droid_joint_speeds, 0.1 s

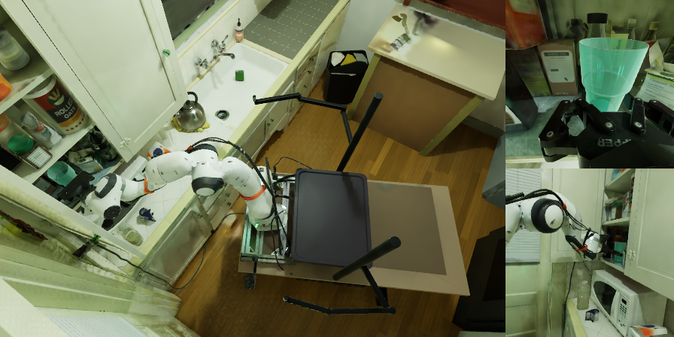R joints 4 28 8 -84 -97 141 -73, 864 66 423, 85 -45 -26, -47 -88 0, 72. Camera -25 549 1644, 5 -46 -89, -99 -11 0

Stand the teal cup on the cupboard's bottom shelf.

[0.00, 0.00, 0.00, -0.02, -0.02, 0.00, 0.02, 0.63]
